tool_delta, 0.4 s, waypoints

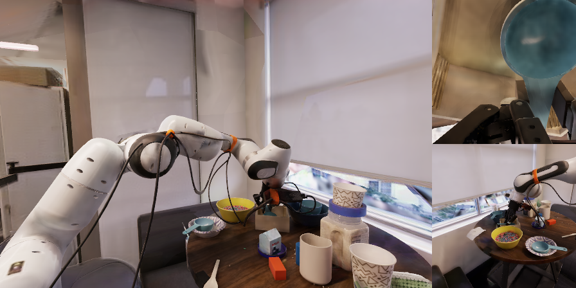R 215 353 906, -5 88 47, -100 0 -10, 25. Camera 407, 0 7 100, 100 2 0

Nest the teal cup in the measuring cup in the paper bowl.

R495499488500500500475
